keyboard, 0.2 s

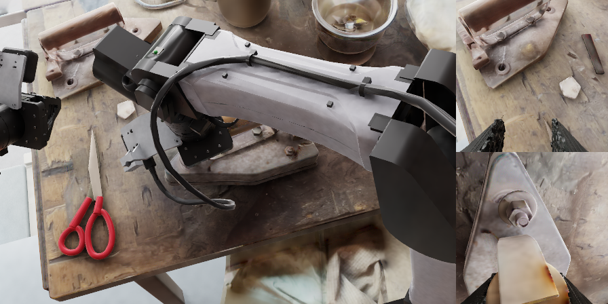R -80 596 319, 1 96 27, -38 -25 89, 39. L -320 589 378, 19 66 73, 97 -2 -24, 36. Camera 715, -7 90 44, 100 8 0

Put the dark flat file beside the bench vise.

R> f6 s2 i1 l3 x39 L> x1
